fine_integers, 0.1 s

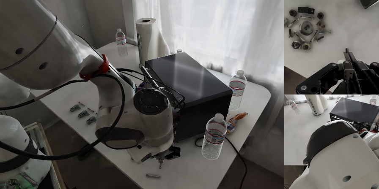R 397 -221 58, 17 17 -97, 75 -66 2, 5. Camera 190 -541 647, 35 70 -62, 86 -51 -9
39694,-22061,5792,-27602,-12597,-3502,514

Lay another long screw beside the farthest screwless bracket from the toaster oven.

37839,-18195,6502,-26602,-14486,-2844,0
